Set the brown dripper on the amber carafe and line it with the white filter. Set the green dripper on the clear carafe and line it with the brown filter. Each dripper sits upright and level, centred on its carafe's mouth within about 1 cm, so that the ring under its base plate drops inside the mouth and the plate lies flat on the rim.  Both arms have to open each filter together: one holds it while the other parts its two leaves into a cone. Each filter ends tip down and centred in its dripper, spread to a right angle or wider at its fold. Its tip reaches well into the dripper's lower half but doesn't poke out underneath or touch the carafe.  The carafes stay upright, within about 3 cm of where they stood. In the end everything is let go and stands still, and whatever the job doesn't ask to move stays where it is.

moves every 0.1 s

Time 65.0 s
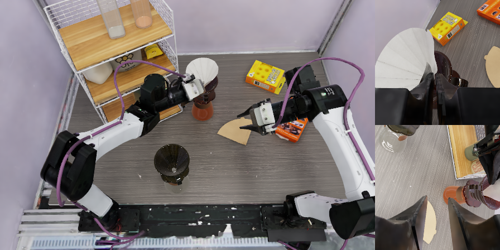C560 R527669347411545500474449582030 L504680390585512551540549422002

L500511498
L500513498
L499513498
L499509498
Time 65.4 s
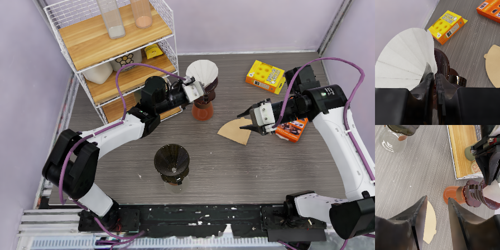C560 R527669347411545500474449582030 L504682390585512551540549422002

L499505498
L499503498
L499504498
L499504498500501500515
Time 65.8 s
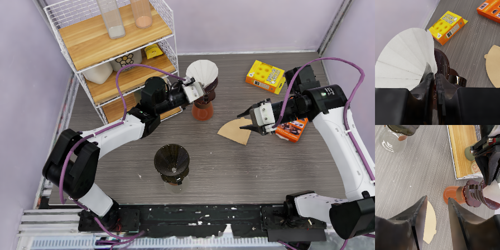C560 R527669347411545500474449582030 L504682390585511551540549423002

L499505498500501500515
L499505498500501500513
L499503499
hold
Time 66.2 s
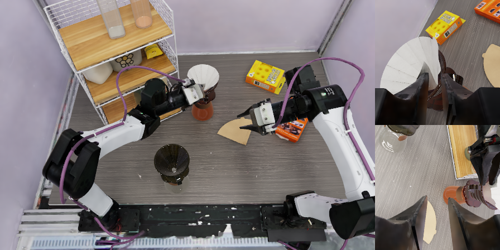C560 R527669347411545500474449582030 L504684389586511550539549422016

hold
hold
hold
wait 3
R501498498492503501500 L492496496
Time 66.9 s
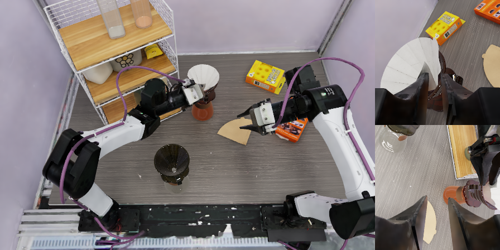C560 R527669347411545500474449582030 L504684389586511550539549422016

R502496497485507503500 L484492491
R503495496478510505500 L477482485
R504496495473511507500 L472469481499499500500
R503495494471512508500 L483465472494499502540
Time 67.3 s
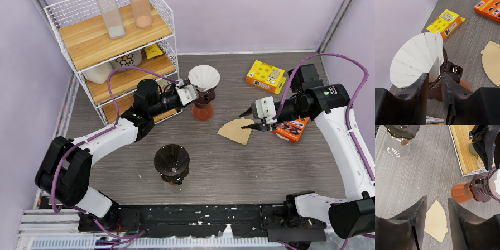C560 R529668347410543501483461590030 L499680385586511550540549422021

R501493493469512509500 L494473464486499505540
R500492492470511510500 L506489458478501507540
R500492493470511510500 L511498455473501507519
R499493494476508509500 L506504465477499506514
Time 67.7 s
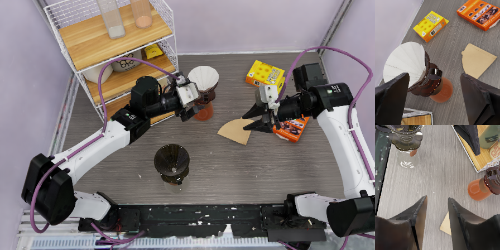C560 R530667345408539503496483598030 L502674374587521545535538414069

R498495495482505507500 L505510465476498506505
R497496496488502505500 L507510464476498505500
R498497498492501504500 L507504470481498503500
R498498499494500504500 L511506472482498503500
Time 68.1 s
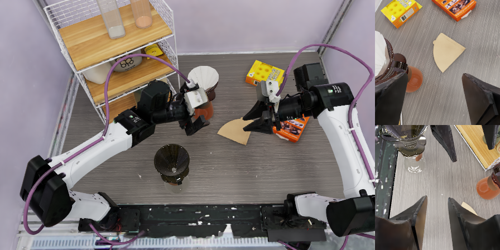C560 R530666345407537502499492600030 L505680364586535537532520407072

R498497499496500504500 L513511475481497504500
R498498499497500503500 L513508480484497504500
R499498499 L518517486484497506500
L520525493484496508500
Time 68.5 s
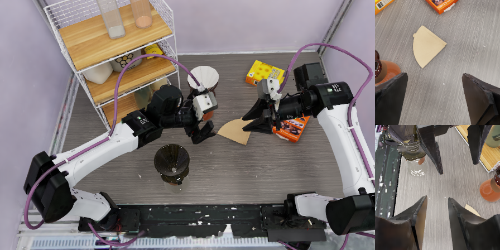C560 R529666344406535501499495600030 L510685357584544531531507405072

L523530496484496509500
L524533500486496511500
L523531505489496511500
L523529510491496511500
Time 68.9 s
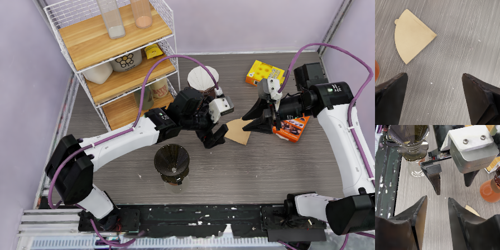C560 R529665344406534501499495600030 L518698357579557525532496405072

L516517508495496508500
L516518510496497509500
L516519512496498509500
L522523517496498511500
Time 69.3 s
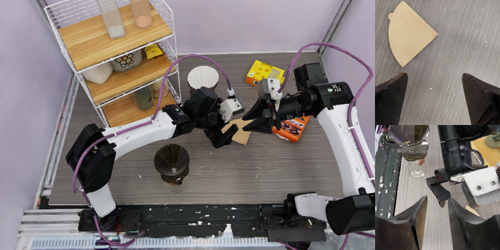C560 R529665344406534501499495600030 L524706360573564522534494406072

L516520513497498509500
L513524511497499511500
L513522512498499511500
L519521518499500511500
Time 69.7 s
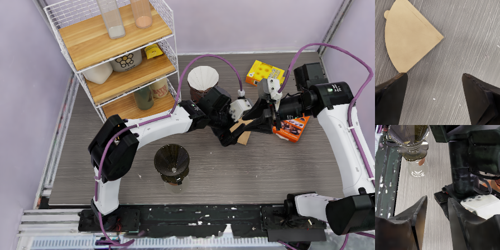C560 R529665344406534501499495600030 L530716365567572520536493407072

L515518515499500510500
L509519511499501511500
L505514508499501510500
L507509510501501509500
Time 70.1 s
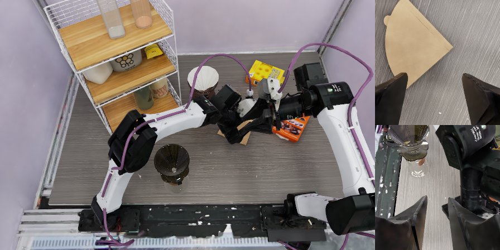C560 R529665344406534501499495600030 L535723369561577518537493407072

L506508508501502508500
L503508505501502508500
L501506503501502507500
L501504503501502507500
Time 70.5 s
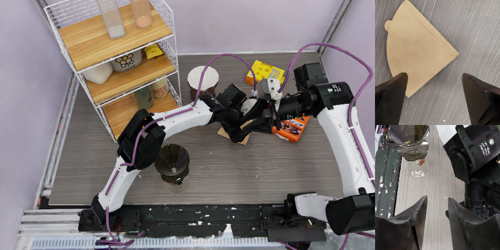C560 R529665344406534501499495600030 L536727371558580517537494407072

L502502504501502506500
L502502504501502506500
L501503503501502506500
L499502501501501505500
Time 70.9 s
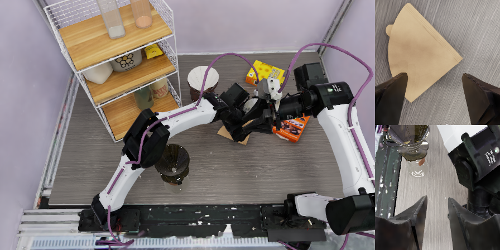C560 R529665344406534501499495600030 L538729373555582517537494407072

L499500500501501504500
L498497499501501503500
L499495499502502503500
L499495499502502503500
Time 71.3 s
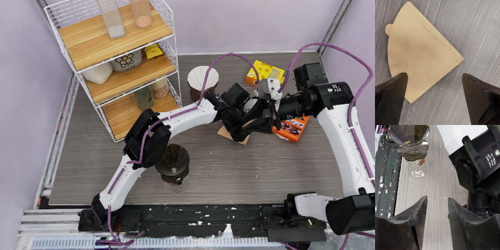C560 R529665344406534501499495600030 L538730373554582517537495407072

L499495499502502503500
L499496500
L499498500
L498501500
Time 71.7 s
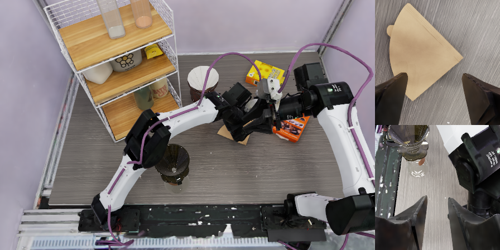C560 R529665344406534501499495600030 L538728373553583517535497406072

L498502500
hold
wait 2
L509506494
L517513488
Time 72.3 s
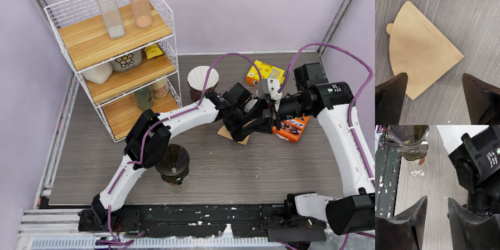C560 R530666344406534501500495600030 L538729372552584517535497406072

L522518485499501499500
L526519484
L520515492500499497500
L514511501501498496500
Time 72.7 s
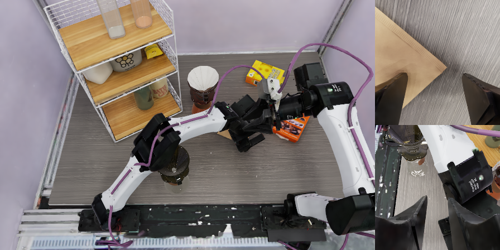C560 R530666344406534501500495600030 L542737366550586513531496405072

L509509507502497495500
L506512507502497496500
L503511506501497497500
L500512503499497498500
